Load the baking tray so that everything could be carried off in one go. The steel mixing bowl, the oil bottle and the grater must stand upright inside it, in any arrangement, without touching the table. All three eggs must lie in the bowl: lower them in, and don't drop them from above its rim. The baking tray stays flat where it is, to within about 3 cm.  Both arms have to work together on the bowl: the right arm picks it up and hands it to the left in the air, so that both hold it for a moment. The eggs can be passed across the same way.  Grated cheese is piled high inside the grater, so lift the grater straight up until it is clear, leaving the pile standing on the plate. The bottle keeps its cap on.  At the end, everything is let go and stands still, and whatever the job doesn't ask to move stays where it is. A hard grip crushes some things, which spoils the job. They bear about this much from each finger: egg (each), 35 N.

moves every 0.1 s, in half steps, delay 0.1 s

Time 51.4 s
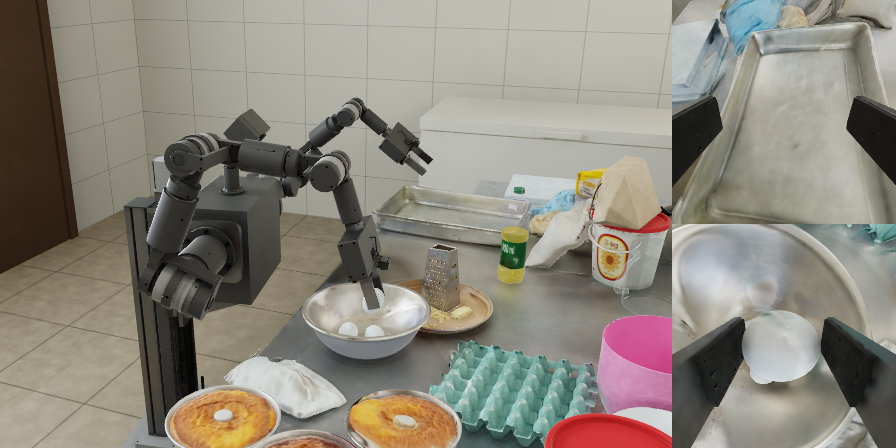C520 R525670587527596495479501402050e438589594 L580657809577562484468515406086e477654844 E500544

R496500503
hold
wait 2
R500514500
R500526500
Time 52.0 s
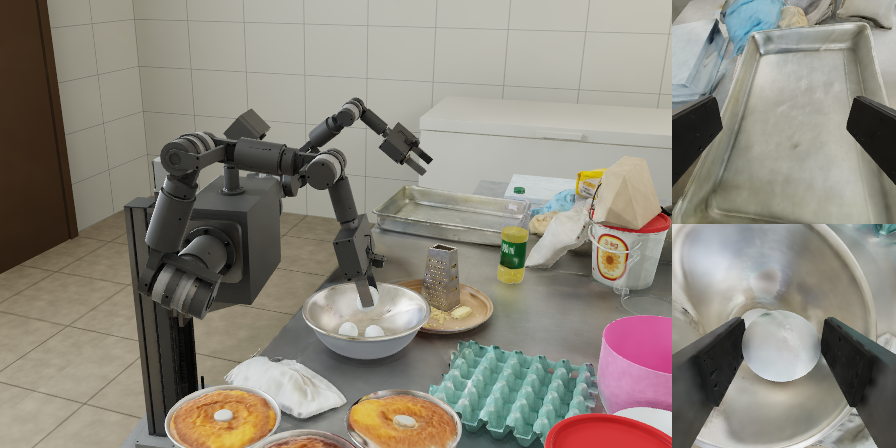C520 R524671587526596495480500402050e437588595 L580657809577562484468515406086e477654844 E500544

R502528500
R502526500
R500526500
R500528500
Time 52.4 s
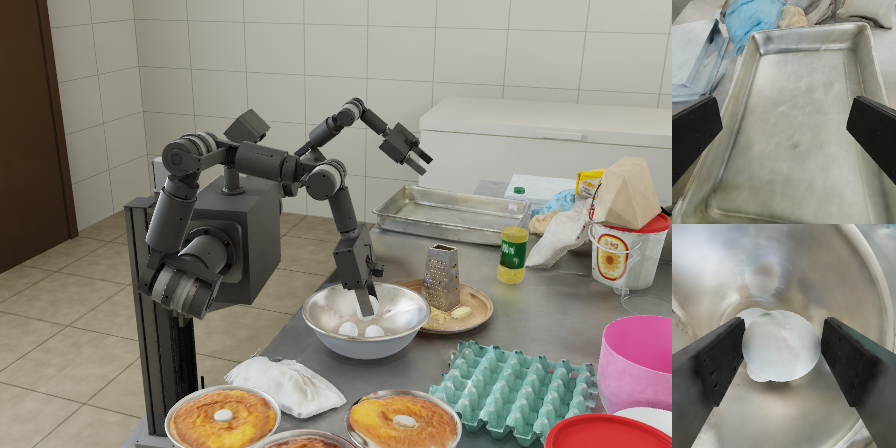C520 R525676587527596495480500402050e438588595 L580657809577562484468515406086e477654844 E500544

R500528500
R500526500
R500526500
R500528500
